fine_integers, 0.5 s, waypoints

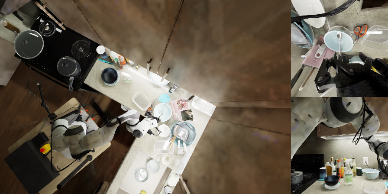R 711 -394 327, 57 -2 -82, -24 95 -19, 88. Camera 692 -266 1555, 4 4 -100, 76 -65 0
71067,-39412,32741,-3887,25092,-1472,8820

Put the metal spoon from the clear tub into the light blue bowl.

70613,-38731,33376,-4048,24916,-1404,8779
